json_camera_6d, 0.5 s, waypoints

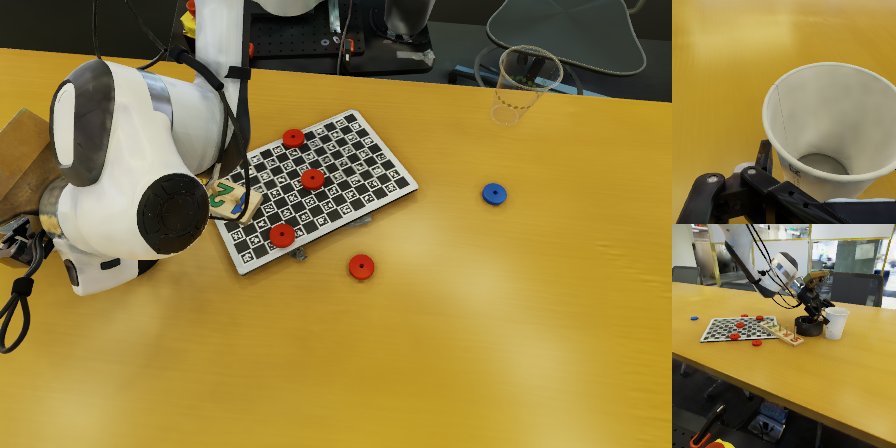R -417 -18 533, -82 -3 57, 32 -85 43, 84. Camera 543, 1 -45 -90
{"arm": {"position": [-0.417, -0.018, 0.533], "rotation": [-0.467, -0.533, -0.706, 0.322, -0.846, 0.426], "gripper": 0.084}}

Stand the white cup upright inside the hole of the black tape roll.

{"arm": {"position": [-0.427, -0.021, 0.534], "rotation": [-0.466, -0.534, -0.706, 0.324, -0.845, 0.425], "gripper": 0.084}}
